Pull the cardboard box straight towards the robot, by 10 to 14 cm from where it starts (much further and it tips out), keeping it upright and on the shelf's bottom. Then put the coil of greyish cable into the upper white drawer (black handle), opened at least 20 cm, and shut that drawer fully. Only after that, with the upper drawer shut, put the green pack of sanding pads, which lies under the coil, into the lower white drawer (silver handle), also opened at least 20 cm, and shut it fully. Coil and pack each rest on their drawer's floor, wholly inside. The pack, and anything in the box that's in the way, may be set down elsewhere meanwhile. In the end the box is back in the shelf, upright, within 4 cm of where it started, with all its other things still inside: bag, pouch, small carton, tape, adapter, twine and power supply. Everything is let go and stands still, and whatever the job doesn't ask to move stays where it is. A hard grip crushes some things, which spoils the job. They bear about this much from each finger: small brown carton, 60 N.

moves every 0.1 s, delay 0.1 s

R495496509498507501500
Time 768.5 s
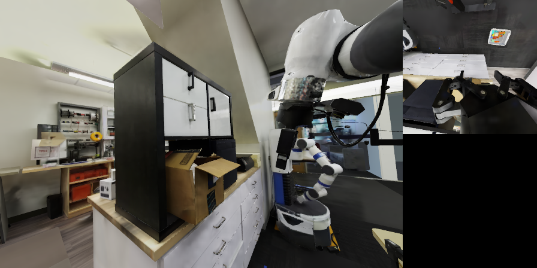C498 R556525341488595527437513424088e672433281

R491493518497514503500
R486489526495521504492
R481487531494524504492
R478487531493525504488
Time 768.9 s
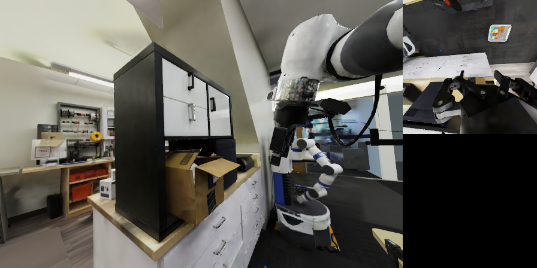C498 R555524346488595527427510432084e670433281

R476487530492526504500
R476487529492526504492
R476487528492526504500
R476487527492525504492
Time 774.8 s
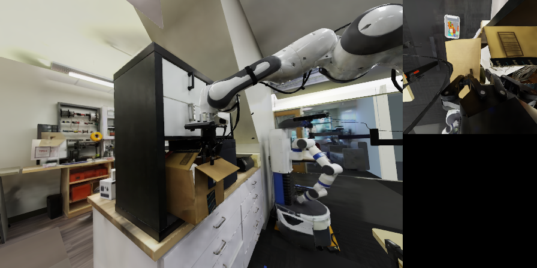C498 R506532397493600501422494562042e614447337

R503512503505498499500
R503514503505498499500
R503516503505499499500
R503517503505499499500
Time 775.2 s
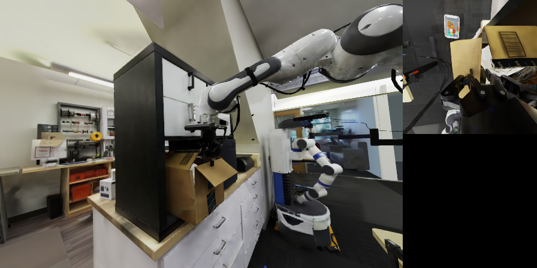C498 R506533396492600501422494562042e614447337

R503515503505499499500
R503513503505498499500
R503510504505498499500
R502508504505498499500
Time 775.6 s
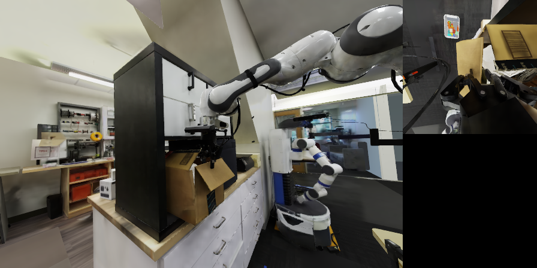C498 R506535396492600501422494562042e614447337

R502507504506498499500
R502507504506498499500
R502507503505499499500
R503504502503500499500
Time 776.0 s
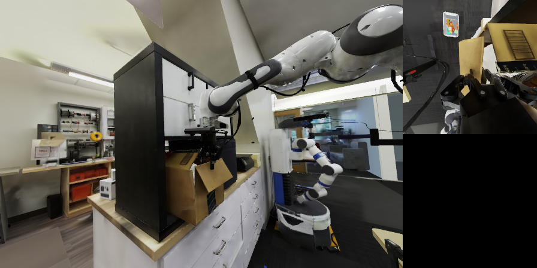C498 R506537397493600503421492561042e613447337

R503501502
R502498502
R502497501
R501497501
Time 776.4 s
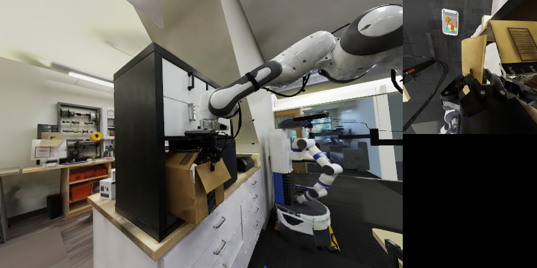C498 R506538397493600505421492561042e613447337

R501497501
R501497501
R501497501
R501497501
R501497501
R501497501
R501497500500500500460
R501498499500499500460
R500498499500499500460
R499498499500499501476
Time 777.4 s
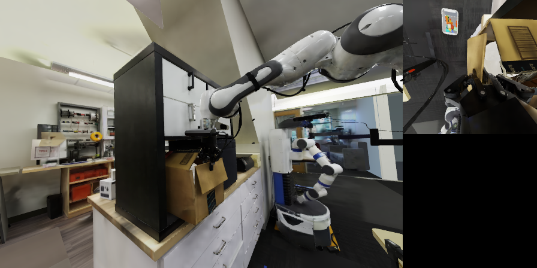C498 R506538398494600506421491561017e613447336

R500498498499500500491
R500498497499500500492
R500498497499500500492
R500498497499500500492
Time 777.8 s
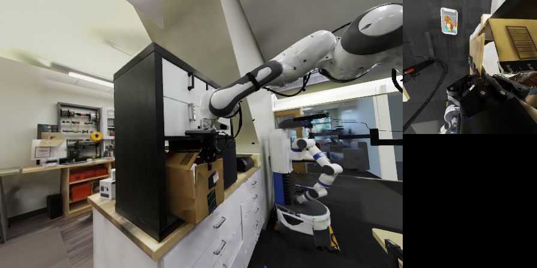C498 R506538398493600506421491561008e614447336

R500498497
R500498497
R500498497
R500499497
R501497497
R501494497
R502493496
R503491496
R504490495
R506489493
R509489491
R512489489
R515489487
R518489485
R521489484
R522489483
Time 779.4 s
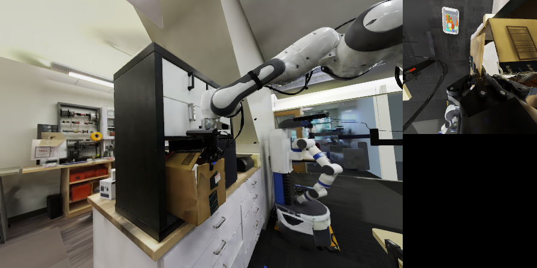C498 R509538396495600506421492561008e615445335

R523488483
R523488483
R523488483
R523488483
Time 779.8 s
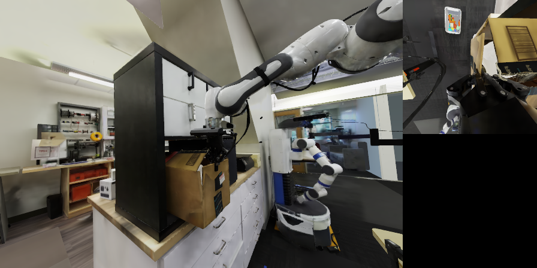C498 R514538392496600506421493561008e619442331

R523488483
R522488483
R522488483
R521488483
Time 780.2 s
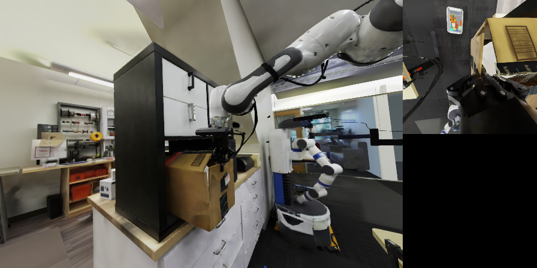C498 R520538388496600506421493561008e623438327

R521487483
R521487483
R521487484
R520487484500500503492
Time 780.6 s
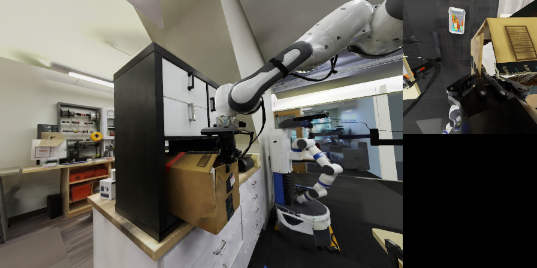C498 R525538384496600505421494561008e626435323

R515487488500500503492
R513487489500500503492
R511486490500500503492
R509486491500500504492
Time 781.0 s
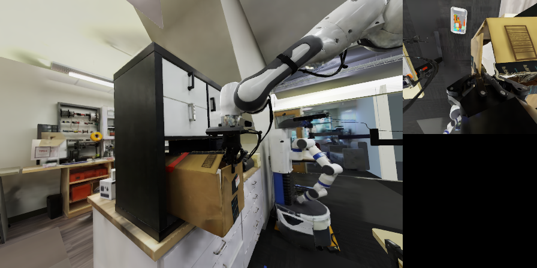C498 R530538381496600505421494561008e629434320

R508486492500500504493
R507486493500500504493
R505489494501501503493
R503492496501501503493
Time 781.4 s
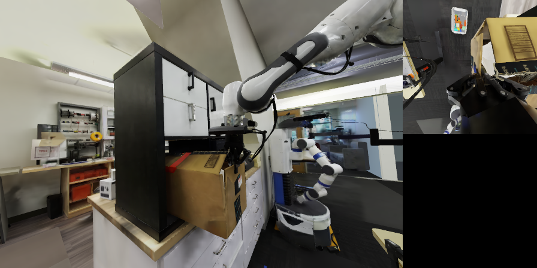C498 R532538380496600505421494560008e631433318

R501492496500501503493
R500493497500501503493
R500494497500501503493
R500494497500501503493
R500494497500501503493
R500494497500501503493
R500494497500501503493
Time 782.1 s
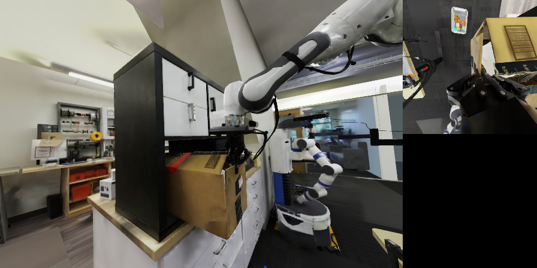C498 R532538380496600505421493560008e632432317

R500494497
R501494497
R501494498
R500495499
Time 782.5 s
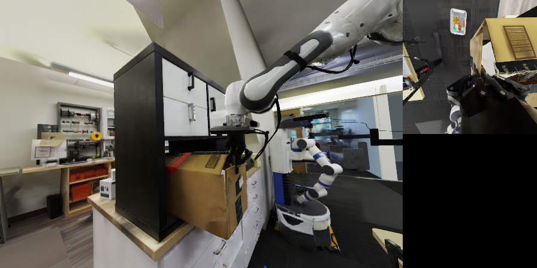C498 R532538379494600505421492561008e632432316

R499495501
R498495502
R497496502
R497496502
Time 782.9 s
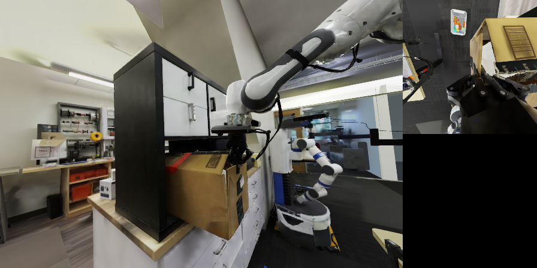C498 R533538378493600505421492561008e633432316

R497497502
R497497502
R497497502
R498498502
R498499502
R498499502
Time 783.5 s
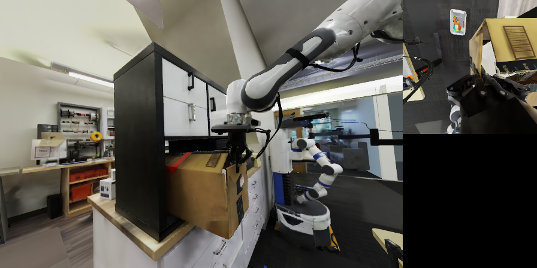C498 R533537379493600505421491561008e633432315

R498500502
R498500501
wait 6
R499501501
R499502501500500500522
R499502501500500500522
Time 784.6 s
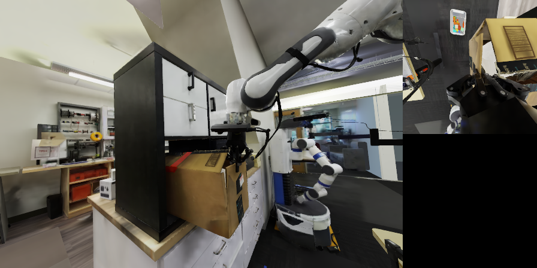C498 R532536379493600505421491561009e633432315

R499502501500500500522
R499503501500500500511
R500507500
R499508501
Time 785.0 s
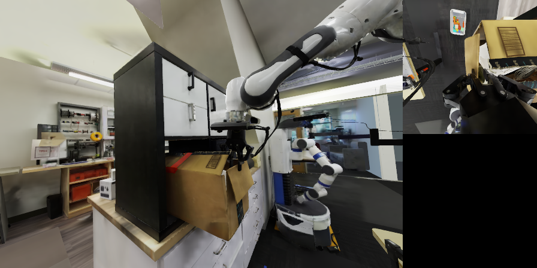C498 R532535379493600506421491561031e634431315

R499508501
R499508501
R499508501
R499508501
R499508501
R502489503
R504470505
R501456509499500502500
R498442514499500503500
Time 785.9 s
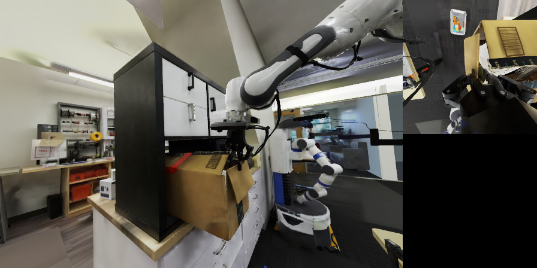C498 R532534379493600505421491561031e634431315

R486449521497499508489
R478464523495499511489
R476484520493498511489
R470498521492498512490
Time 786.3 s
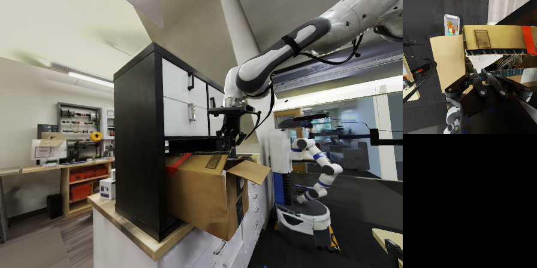C498 R527519387483598506423483562019e634431316

R464505522491497513490
R460506524491497513492
R470505517493497509500
R469503517493497509491
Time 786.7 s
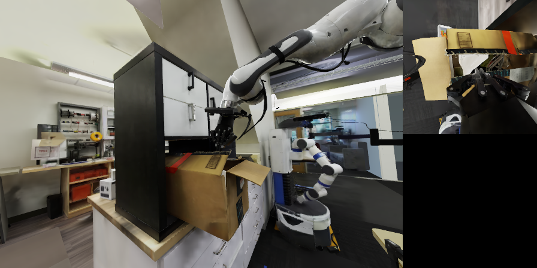C498 R517519394469595501426475562010e631434322

R466500517493497511491
R462498520492497513491
R471499515493497510500
R477509505492497505500
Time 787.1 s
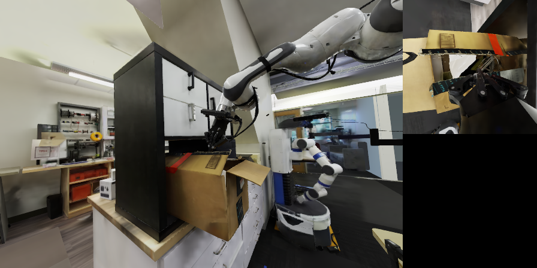C498 R507519401458591496429470563001e626438329

R480518494491496502500
R480524486490495500500
R479527482489494499500
R479528481488494499500
